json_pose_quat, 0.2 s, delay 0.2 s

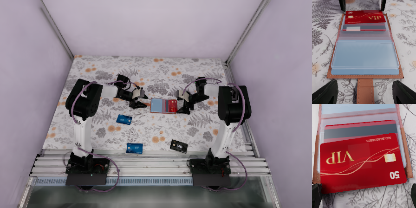R 356 -173 16, 4 65 -76, 99 -12 -5, 92. L 365 33 37, -6 -89 -45, -100 6 1, 58. Camera -110 4 850, 49 -4 -87, 0 -100 4
{"right": {"position": [0.356, -0.173, 0.016], "rotation": [0.248, -0.707, -0.616, -0.245], "gripper": 0.092}, "left": {"position": [0.365, 0.033, 0.037], "rotation": [0.385, 0.586, -0.617, 0.357], "gripper": 0.058}}

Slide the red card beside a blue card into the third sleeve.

{"right": {"position": [0.351, -0.162, 0.037], "rotation": [0.278, -0.664, -0.636, -0.278], "gripper": 0.093}, "left": {"rotation": [0.385, 0.587, -0.617, 0.356]}}
